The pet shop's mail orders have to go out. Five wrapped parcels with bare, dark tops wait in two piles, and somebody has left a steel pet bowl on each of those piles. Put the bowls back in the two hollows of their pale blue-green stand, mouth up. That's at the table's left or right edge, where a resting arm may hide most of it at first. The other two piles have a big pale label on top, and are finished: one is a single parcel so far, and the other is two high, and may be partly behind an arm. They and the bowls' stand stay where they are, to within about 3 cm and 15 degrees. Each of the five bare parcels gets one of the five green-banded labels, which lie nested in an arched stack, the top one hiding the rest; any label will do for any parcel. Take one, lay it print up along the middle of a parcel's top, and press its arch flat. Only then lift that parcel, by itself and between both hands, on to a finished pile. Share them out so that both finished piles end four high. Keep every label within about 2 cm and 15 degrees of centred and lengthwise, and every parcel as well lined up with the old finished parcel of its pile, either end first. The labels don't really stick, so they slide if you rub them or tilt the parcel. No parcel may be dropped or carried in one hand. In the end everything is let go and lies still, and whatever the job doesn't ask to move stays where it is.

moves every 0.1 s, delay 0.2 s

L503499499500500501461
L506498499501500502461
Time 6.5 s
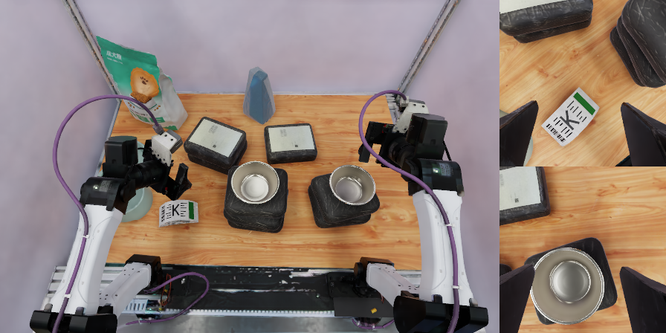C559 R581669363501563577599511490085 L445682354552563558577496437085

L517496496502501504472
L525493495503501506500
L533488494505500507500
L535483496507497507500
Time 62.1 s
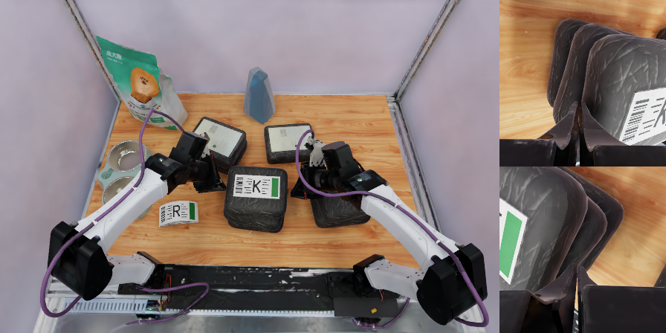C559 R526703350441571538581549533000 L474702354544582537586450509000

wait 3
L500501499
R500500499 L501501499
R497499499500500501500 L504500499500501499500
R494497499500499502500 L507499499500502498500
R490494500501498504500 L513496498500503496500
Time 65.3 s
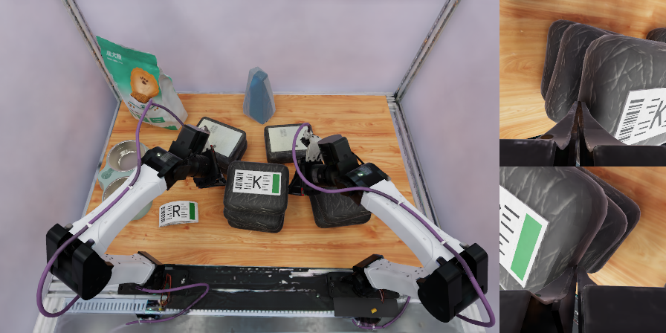C559 R523696349440571536579550535000 L475695354542582539587451509000

R502479536504493509500 L544476537504503486500
R505481539504491508500 L546476542505502486500
R500481527504490509500 L542475536505502486500
R501483525503489508500 L541476538506501486500
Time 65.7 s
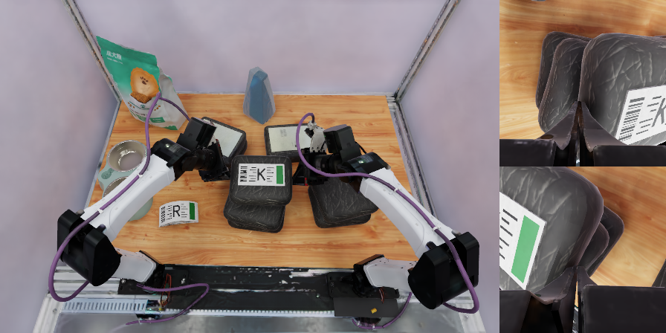C559 R527696358440571537580550533000 L479696360541583538587452510000

R502485523502489509500 L541476541506501486500
R500485521501489509500 L539475539506500486500
R502488524500490509500 L541478543505500486500
R503489523499489508500 L540480542505500487500
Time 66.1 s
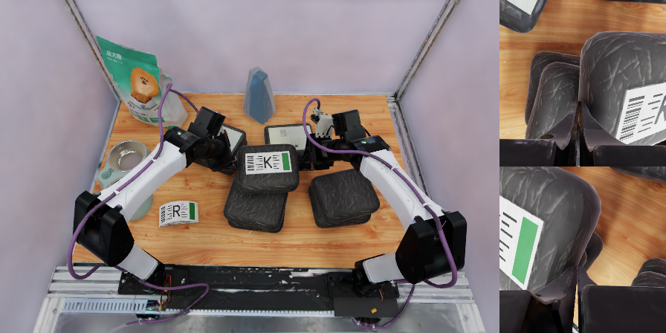C559 R532696370440571537579549535000 L484696369541583539587452511000

R500487517499489509500 L538479537505500487500
R501489519499489509500 L538481538504500488500
R501492518498489509500 L538483539504499489500
R499491514497490509500 L536482535504500489500
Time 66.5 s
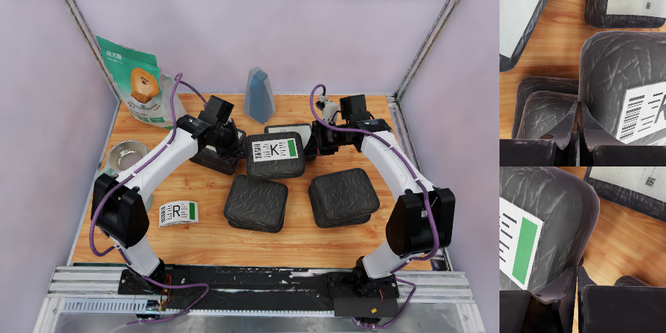C559 R537696381439570536579549538000 L489697379541582540586451513000

R499494516497489509500 L537486536504499489500
R499497515496489509500 L537490536503500489500
R497495510496490510500 L535487533504500489500
R499499513495490510500 L537491535504500489500
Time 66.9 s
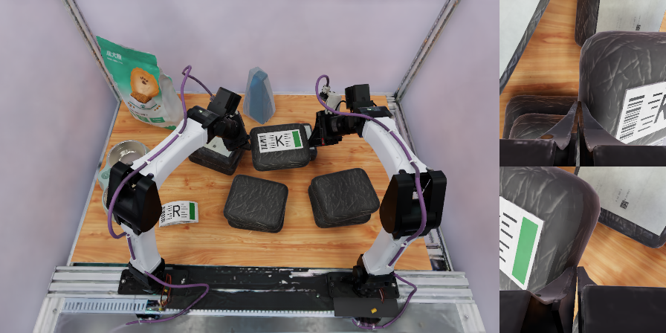C559 R541698391438570535577548541000 L494699388540582541586451515000

R499502512494490510500 L538494535504500489500
R496498509495491510500 L536490532504500489500
R497502510495491510500 L537494534504500489500
R497505509494491510500 L537496534504499490500
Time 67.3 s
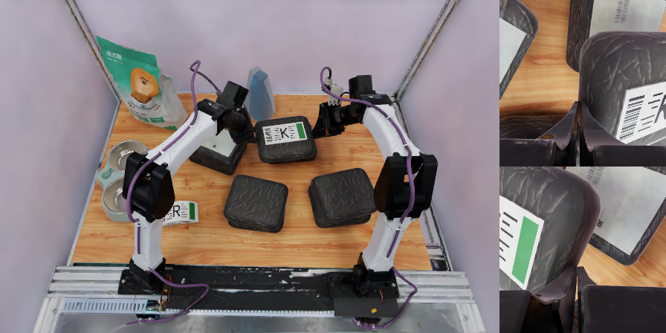C559 R546701402437570533576548543000 L498702397539582542585451517000

R494500507494491511500 L535492531505500489500
R494504507494491511500 L536495531505500489500
R493505503493491511500 L536497529504500489500
R491500499493492511500 L534491526505501489500
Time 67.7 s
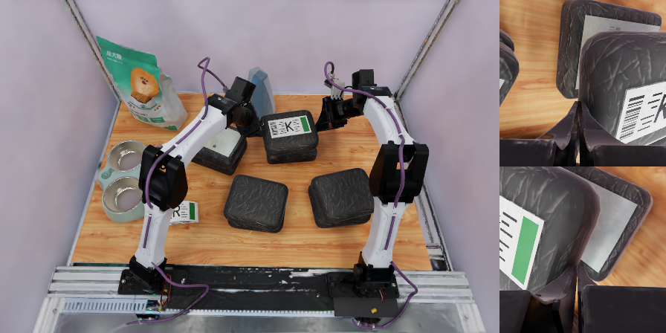C559 R550706411436570532575548546000 L503706405538582543585451519000

R490502496493493511500 L533494523505501489500
R486504490492493511500 L530496517504501489500
R485501489493493511500 L528493515505501489500
R484502488493494511500 L527494513505502490500
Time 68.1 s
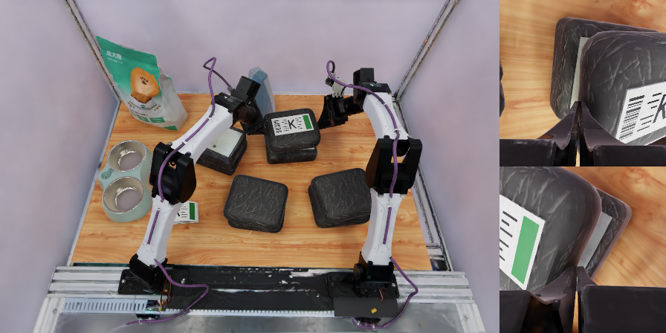C559 R553711417436570530574548547000 L506711411537582543584450521000

R484501485493494511500 L526494511505502490500
R485500485494495511500 L526493511506502489500
R485499485494495511500 L526492511506502489500
R484501485494496511500 L526494510506502489500
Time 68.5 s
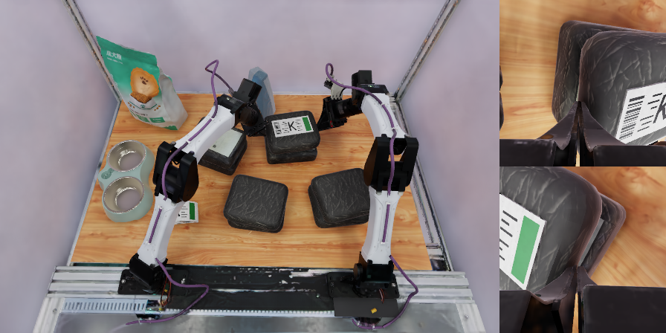C559 R554715418435571529574548548000 L506715412536583542585451522000

R484504483493496511500 L524495508505502490500
R484505482492496511500 L524496507504502490500
R484504482492496510500 L524495507504502491500
R484502482492496510500 L523496506504503491500
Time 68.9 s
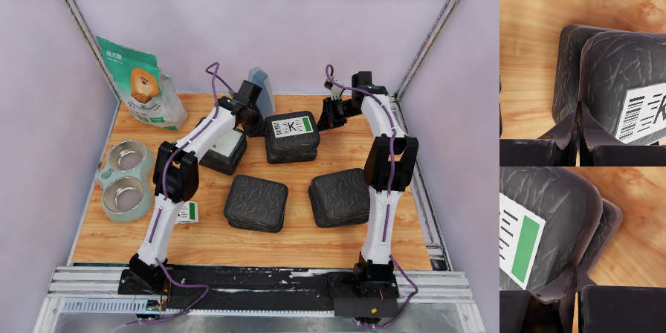C559 R554716419435570529573548548000 L507717413537582543584451522000

R484502482492496510500 L523496506504503491500
R484501481492496510500 L523495506504503491500
R484500481492496510500 L523495505503503491500
R483500481492496510500 L522495505503503491500
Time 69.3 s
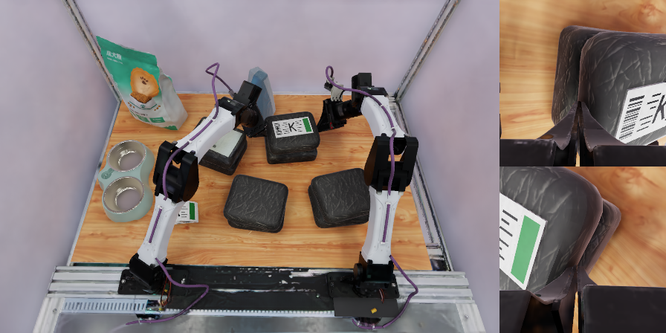C559 R554717419435570529574548548000 L507717413537582544584450522000

R483500481492496510500 L522495505503503491500
R483500481491496510500 L522495505503503491500
R483499481491496510500 L522495504503503492500
R483499481491496509500 L522495504503503492500
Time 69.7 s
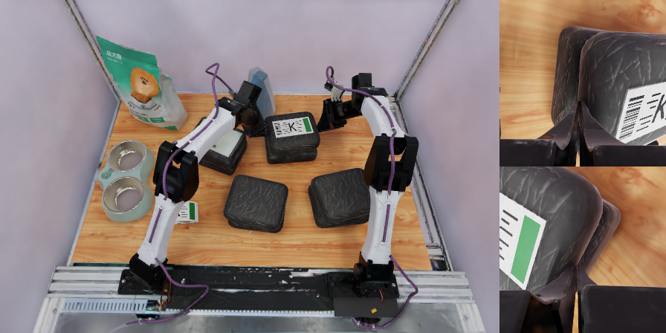C559 R554717419435570530573548548000 L507717413537582544584450522000

R486499481491496509500 L519494505503502492500
R488499482491497508500 L516493505503502493500
R495499484492498506500 L509495506503501495500
R501500486492499505500 L502496506503500496500
R508499487493500503500 L495498505502500498500
R514500489493501502500 L488499503500500500500
R517497490495501501500 L485493500
R520495493496501500500 L482487497499501501500
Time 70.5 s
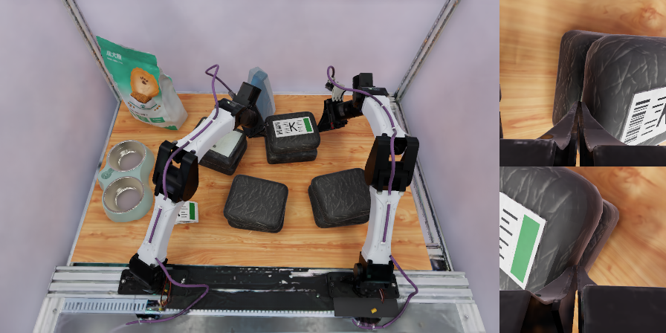C559 R555717419435570529573548548000 L506719414537582544584450522000

R518489493497501500500 L482480496502504501500
R517485494497502500500 L482468499505507501500
R512478488497504500500 L479459494509514502500
R508471481497506500500 L478454490512519503500
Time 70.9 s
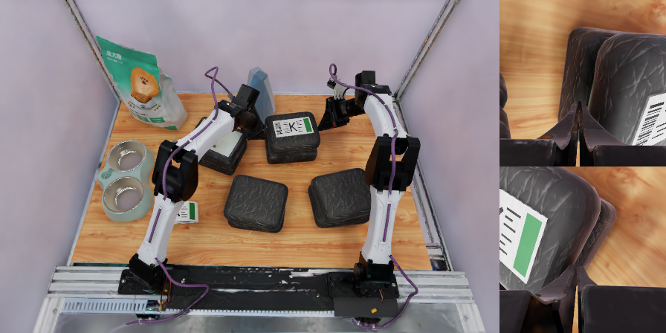C559 R556715420435570530573547549000 L505720413537583542584451522000

R503466470497507499500 L472455482512522504500
R499457461499509498500 L470457479513523503500
R499453463502509497500 L471463480512521503500
R496460462504509496500 L470466479512520503500
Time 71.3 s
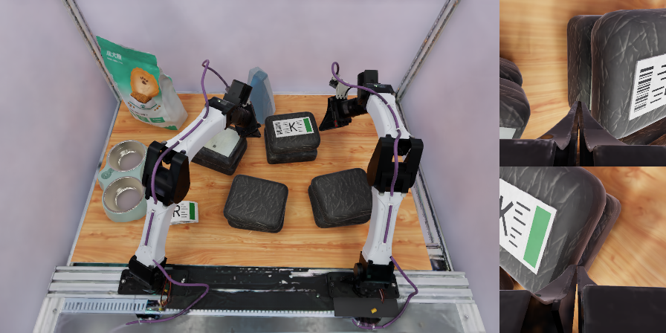C559 R557712416435570530574549545000 L500712409542580542587451505000

R492472461504508496500 L471468479512520502500
R491487455501509496500 L469469475511520502500
R496492468500508496500 L476474483509515501500
R498493470501508496500 L476475483510515501500
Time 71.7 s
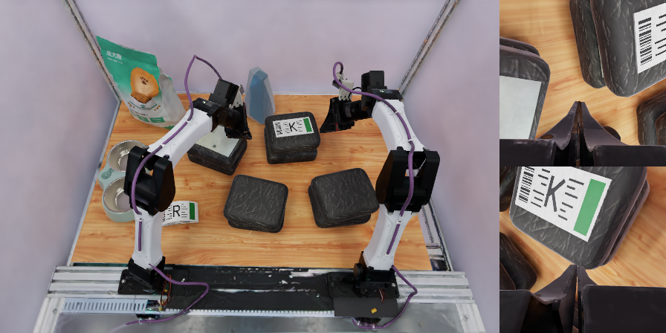C559 R553700404437569536577547544000 L493706402548578540587453486000

R497494470502509496500 L475479479509516502500
R495499458501509496500 L470482472509518503500
R496496465501508496500 L474481479508515502500
R496492468503508496500 L474483477508515502500
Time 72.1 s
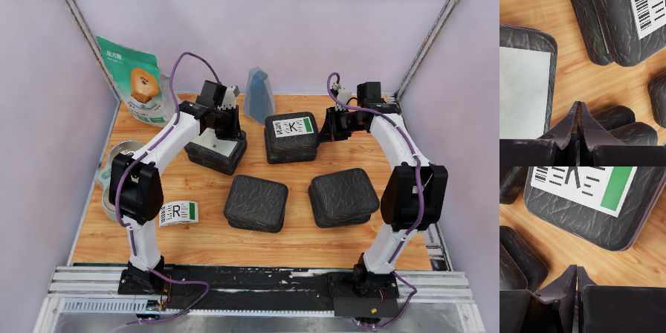C559 R549700394440570539579545541000 L487701397552576538585456472000

R497495469503510496500 L473488474508517502500
R495502459501510496500 L469496467507518503500
R497501466500509496500 L474494474506515502500
R497500469502510496500 L474494475507516502500
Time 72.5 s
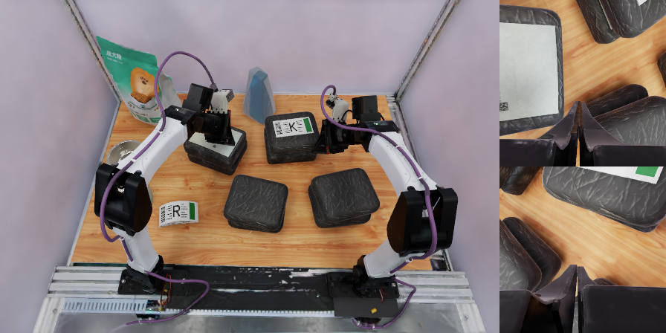C559 R544698383442569543581543540000 L480698390556574537581460458000

R498503469502511496500 L475497473508517502500
R496510460501511496500 L470503467507519502500
R500507469500510496500 L476501473506515502500
R500507472501511496500 L477501474507516501500
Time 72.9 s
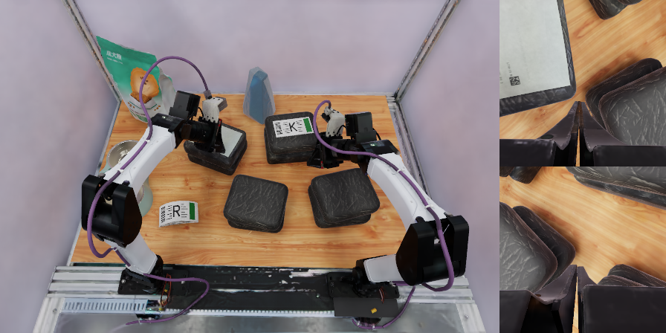C559 R539698371444569546583541538000 L472699384559573534576464445000

R500512473501512496500 L478505472507518501500
R497520464500512496500 L473512467506519502500
R501516471500511496500 L478507474505516501500
R502514476502512496500 L478508472506517501540
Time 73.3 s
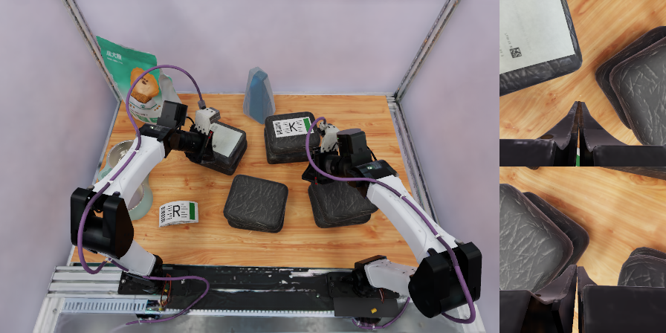C559 R534700360446569549584540536000 L465701377562572531569470434000

R502516477502514496500 L477510468506519501540
R501521472502514495500 L474514464506520501540
R504520477501514495500 L472515462506521501540
R508518488502515496500 L473515461507523501540
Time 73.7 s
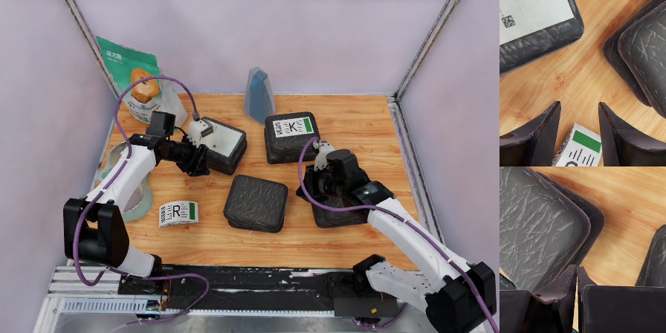C559 R530703349448568551585538535000 L458705371564572527560476424041

R511518496502515496500 L475515461506522501528
R513516501502513496500 L475515459506523501507
R514511504502511496500 L478514459506523500500
R514507508502510496500 L480513460506522499500
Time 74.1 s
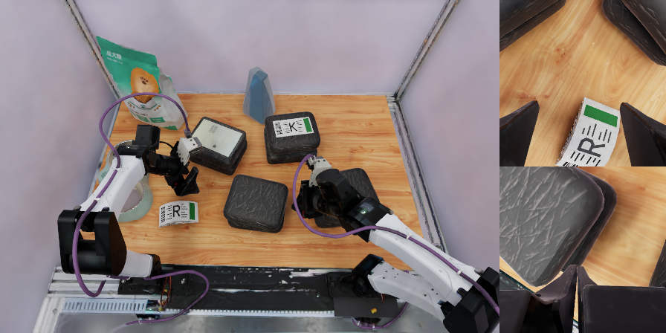C559 R527707341451569554587537532000 L449711363565573522547484413084

R513507507502509496500 L487508467503518498500
R513507505501508496500 L491506470503516497500
R513508504501507496500 L495504474502515497500
R513508504501506496500 L495505473501513497500
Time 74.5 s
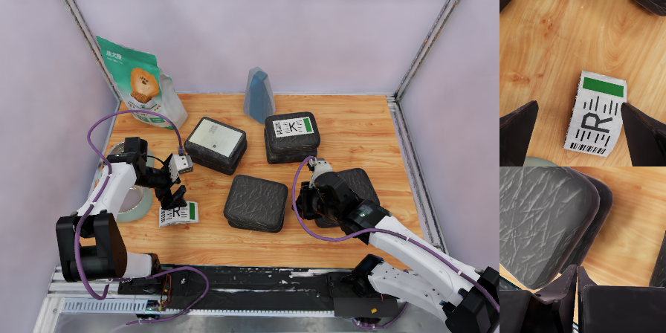C559 R528707342453568556588537529000 L442715356565574517532492406085

R513508504501506496500 L496504475500511497500
R511507503501505497500 L498502477499510496500
R509503503501504498500 L499501478498508496500
R506501502500503499500 L501500480497506495500
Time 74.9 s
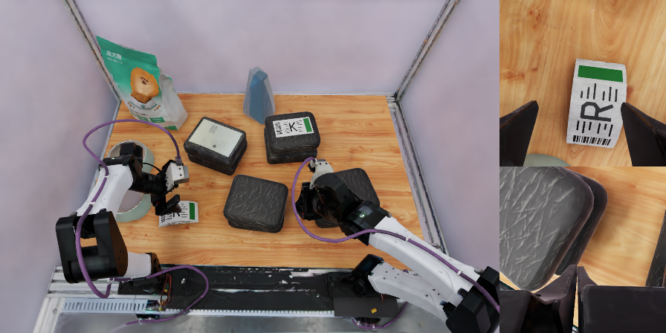C559 R529709342456569558590535527000 L439718353566574513522498402085

R503500502 L501502480497506495500
L501503480497507496500
L502503480496507496500
L503502482495505495500
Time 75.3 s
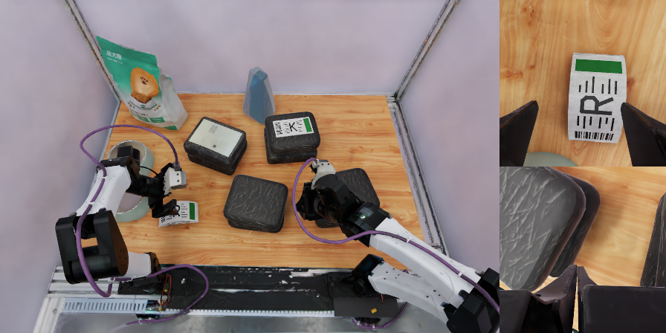C559 R530709342458568560591534525000 L437719352566575512516502401085

L503501483494503495500
L503501483493501495500
L504500483492501495500
L505500483492500495500
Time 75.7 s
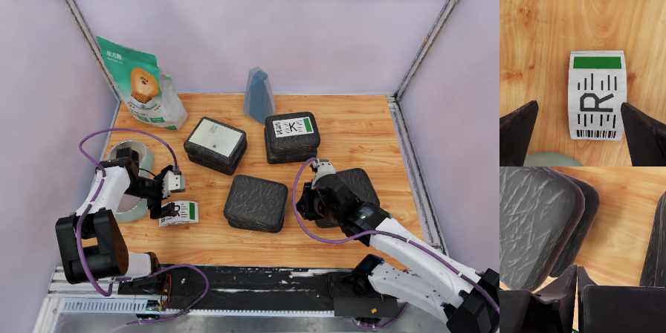C559 R530709342458568560591534525000 L436719351566575511511505401085

L505500484492500495500
L505499485493500495500
L505499488494500496500
R499498500 L504499491495500497500
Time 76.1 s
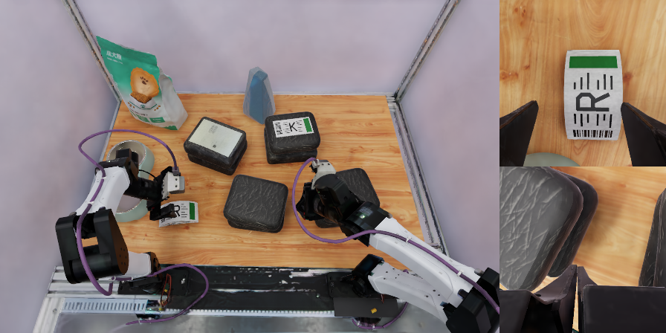C559 R531710342459569559591533524000 L436720350566574510511503401085

R499498500 L503499494497500498500
R498498500 L501500497
R498498500
R498498500
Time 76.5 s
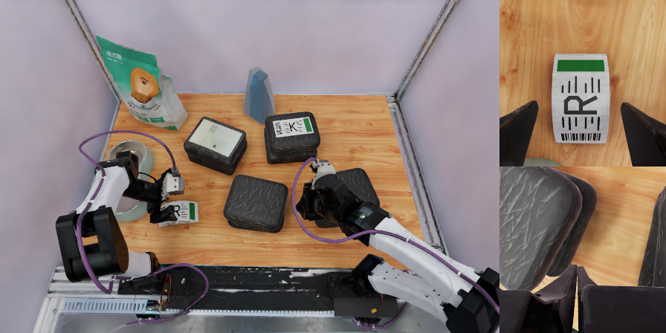C559 R531710342459570559591533524000 L438720347569572506511498401085

R498498500
R498498500
R499498500
R499498500
R499498500
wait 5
L500504501
L500508501
L499512501
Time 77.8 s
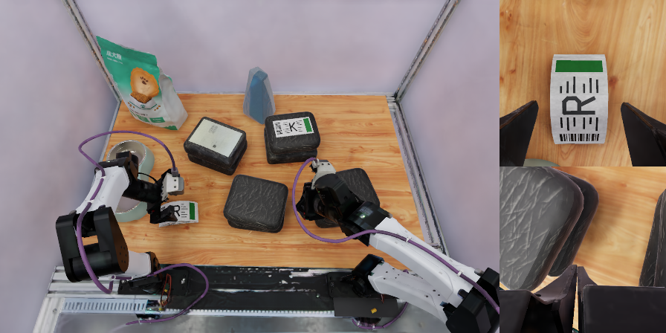C559 R531709342459569559591534524000 L438720347569572506511498401085

L499513502
L499512503
L499511503
L499508503
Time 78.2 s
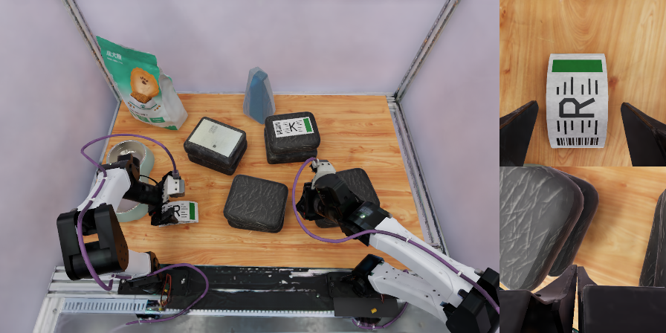C559 R531709342458569559591534524000 L438723346569572505511497401085

L499508503
L499509503
L499509503
L499506502
